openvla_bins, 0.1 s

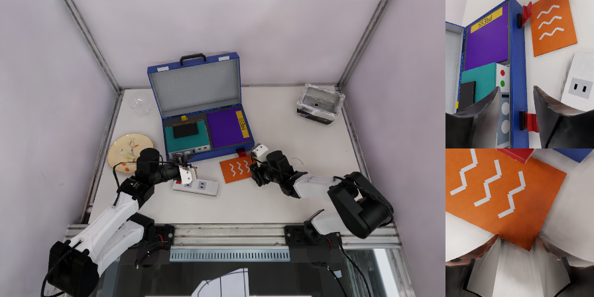R 145 100 1028, -49 -18 86, 75 -58 31, 41. L -110 52 907, 83 -23 51, 18 97 13, 37. Camera 962, -3 -50 -86

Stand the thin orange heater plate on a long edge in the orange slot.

124 128 128 128 128 128 126 128 128 128 128 128 128 110
